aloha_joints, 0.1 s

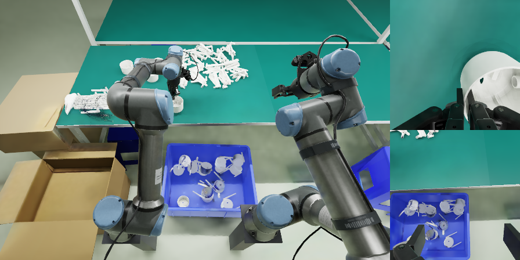R joints -73 -54 -112 -77 83 15, 372 -364 1126, 48 1 -88, -1 -100 -2, 88. L joints -96 -136 -65 -78 96 53, 714 123 759, -14 12 -98, -86 -50 6, 5. Camera -199 -3 1726, 57 -1 -82, -1 -100 1
[-1.681, -2.369, -1.126, -1.366, 1.678, 0.922, 0.06, -1.272, -0.938, -1.949, -1.338, 1.445, 0.269, 1.00]

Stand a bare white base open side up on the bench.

[-1.680, -2.373, -1.141, -1.347, 1.678, 0.923, 0.34, -1.272, -0.938, -1.949, -1.338, 1.445, 0.269, 1.00]
